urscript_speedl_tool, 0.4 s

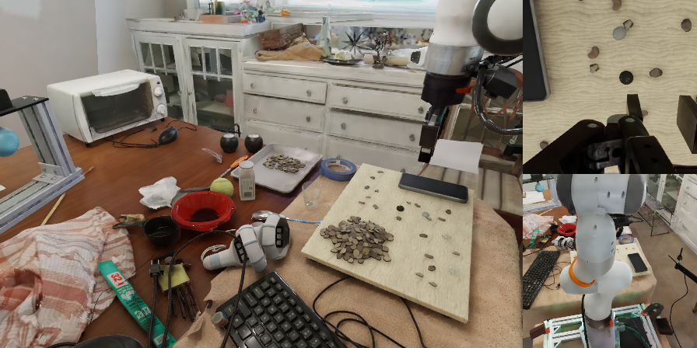R 347 294 579, 3 100 0, -58 2 -82, 31. Camera 501, 0 51 86, 100 0 0

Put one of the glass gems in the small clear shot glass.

speedl(in_tool([-0.020, -0.014, 0.096, 0.00, -0.01, 0.02]), a=5)
rq_move(166)
